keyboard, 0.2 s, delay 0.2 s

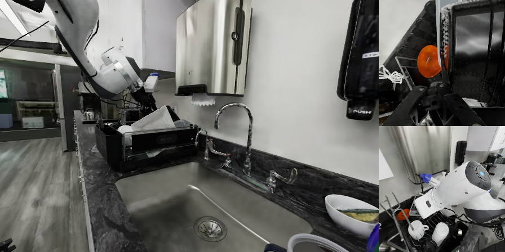R -174 84 846, 42 74 52, -2 58 -81, 55. Camera 307, 1 16 99, 100 -3 0

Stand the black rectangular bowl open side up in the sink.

> a24 r38 s18 k3 q1 x40
